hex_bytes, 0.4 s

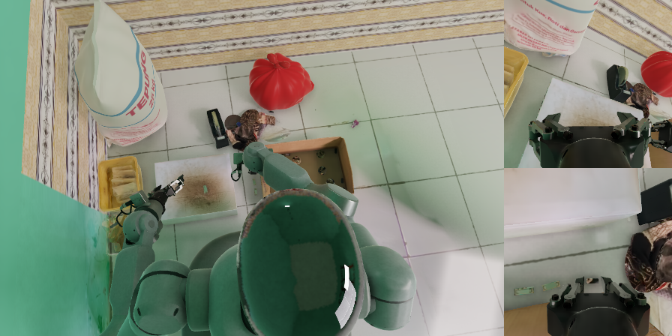R 21 1493 495, -5 98 22, -3 -22 98, 28. L -273 1305 373, 13 72 68, 86 -42 28, 97. Camera 1509, 1 95 31, 100 -2 0

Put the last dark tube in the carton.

7F180A8057FA7F07F0B3E800800800800800800000
